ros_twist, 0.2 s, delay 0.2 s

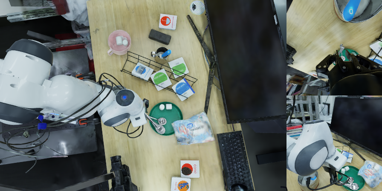R 454 -145 78, 19 -15 -97, 60 80 0, 36. Camera 431 -224 1226, 3 15 -99, 99 -15 1

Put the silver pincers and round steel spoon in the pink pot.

twist: {linear: {x: 0.004, y: -0.002, z: -0.003}, angular: {x: 0.00, y: 0.00, z: 0.00}}
gripper: {position: 0.036}
